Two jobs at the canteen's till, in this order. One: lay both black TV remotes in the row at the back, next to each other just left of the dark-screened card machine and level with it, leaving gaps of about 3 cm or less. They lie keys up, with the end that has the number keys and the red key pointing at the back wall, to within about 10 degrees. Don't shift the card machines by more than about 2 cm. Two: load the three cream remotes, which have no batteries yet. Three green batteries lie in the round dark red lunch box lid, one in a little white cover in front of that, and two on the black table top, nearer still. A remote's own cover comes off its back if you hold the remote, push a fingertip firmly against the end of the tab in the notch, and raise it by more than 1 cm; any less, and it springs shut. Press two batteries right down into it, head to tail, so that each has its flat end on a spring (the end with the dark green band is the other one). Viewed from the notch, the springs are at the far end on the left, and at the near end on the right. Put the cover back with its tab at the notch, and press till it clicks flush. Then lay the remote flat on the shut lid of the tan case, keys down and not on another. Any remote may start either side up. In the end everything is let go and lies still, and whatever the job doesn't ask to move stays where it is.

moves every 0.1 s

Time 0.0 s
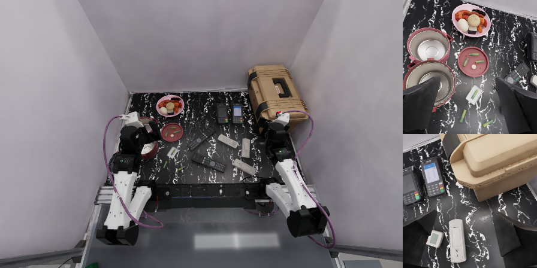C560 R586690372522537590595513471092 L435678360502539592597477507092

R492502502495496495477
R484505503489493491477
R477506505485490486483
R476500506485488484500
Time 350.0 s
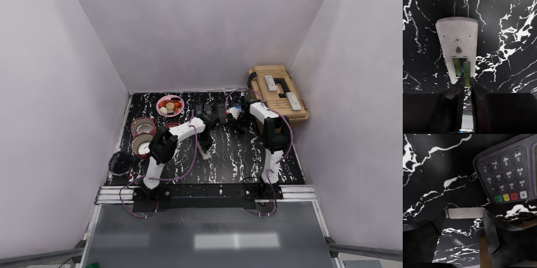C560 R566733395482598510547499588061 L506730358501600503593498538009

L495509500
L496507500
L497506500
L498506500
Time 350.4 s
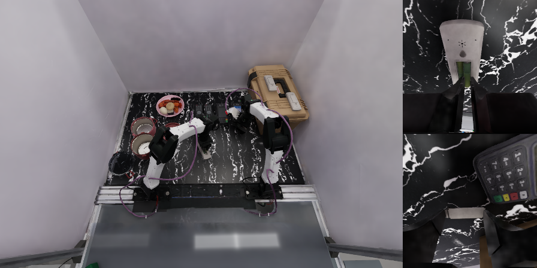C560 R566733395482598510547499588061 L505732358499600502593500538009

L499502501
hold
L500498501
L500498500
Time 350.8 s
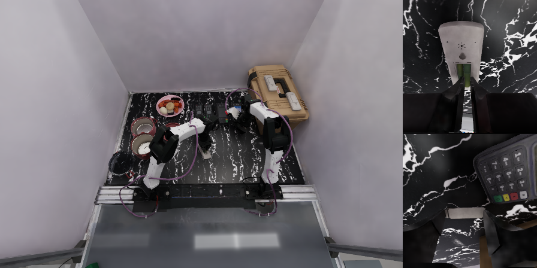C560 R566733395482598510547499588061 L505733358499600502593500537009

L500498500
L500498500
L500498500
L500498500
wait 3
L500498501
L501498501
L501498501
L501498501
L501498501
L501498501501500499514
L501498501501500499509
L501498501501500499508
hold
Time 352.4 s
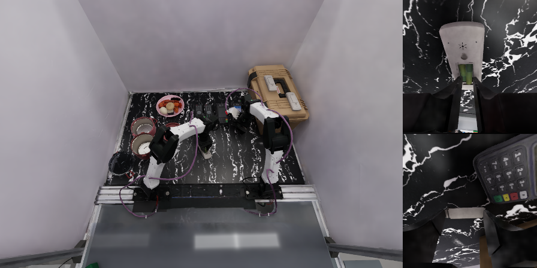C560 R566733395482598510547499588061 L505733358499600502593500537018

hold
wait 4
L501487501503500497500
L502475502505500495500
L502477502505500495500
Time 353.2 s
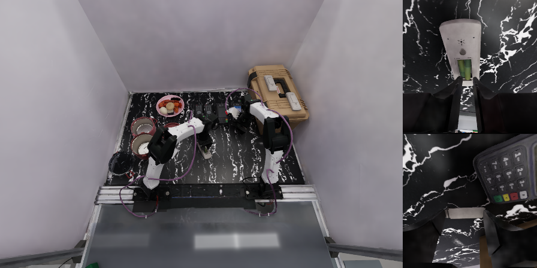C560 R566733395482598510547499588061 L505729358503600505593496537018

L501485501503500497500
L499497495501500504500
L497504491500500508500
L497505490500500509500
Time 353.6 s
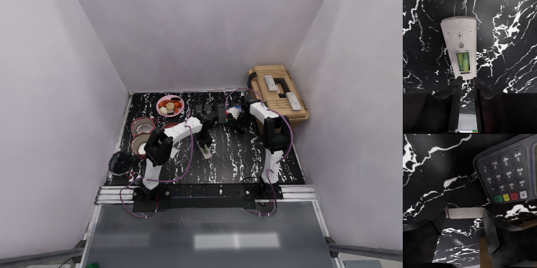C560 R566733395482598510547499588061 L505725359505600509593493537018

L498505492500499508500
L499504494499499506500
L500507497499498505482
L500510498499498504482
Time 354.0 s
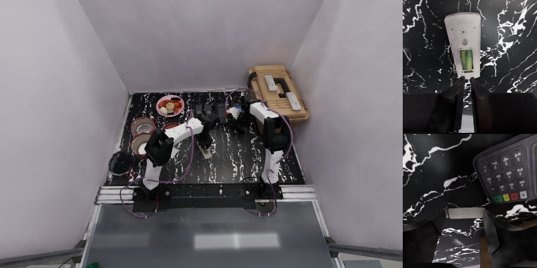C560 R566733395482598510547499588061 L505725357501600509593496536005

L501511499499498503490
L501513499499498503500
L500516498499498504500
L500517497499498504500
L500517497499498504500
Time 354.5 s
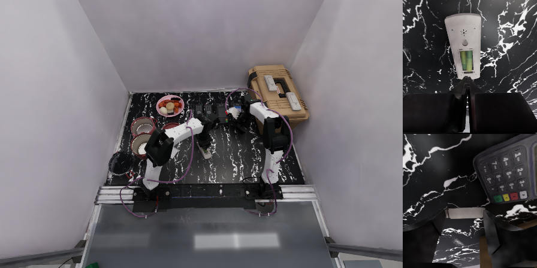C560 R566733395482598510547499588061 L504726357501600509593496536000

L500516497498498504500
L501514498498499503500
L501514498498499503500
L501513498499499503500
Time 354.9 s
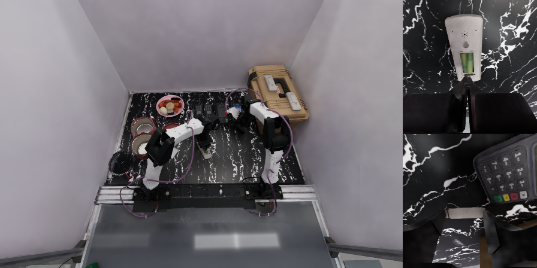C560 R566733395482598510547499588061 L504728357499600508593498537000

L501510498
L500505498
hold
hold
